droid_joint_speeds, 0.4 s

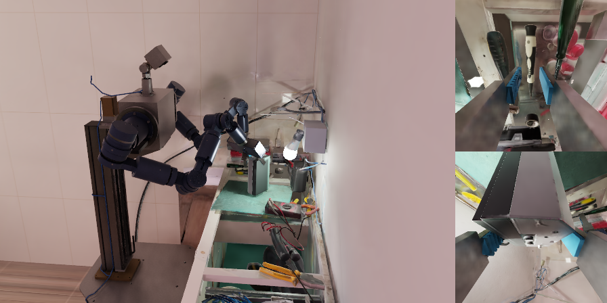R joints 154 -112 42 78 31 -88 16, 483 28 167, 41 52 -75, -80 61 -1, 59. L joints 38 112 68 90 40 -126 25, 414 289 47, 8 0 -100, -1 100 0, 26. Camera 526 -1714 845, -10 93 -34, 99 10 0

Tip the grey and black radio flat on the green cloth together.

[0.01, 0.00, -0.01, 0.00, 0.00, 0.00, 0.02, 0.79, 0.00, 0.00, 0.00, 0.00, 0.00, 0.00, 0.00, 0.73]
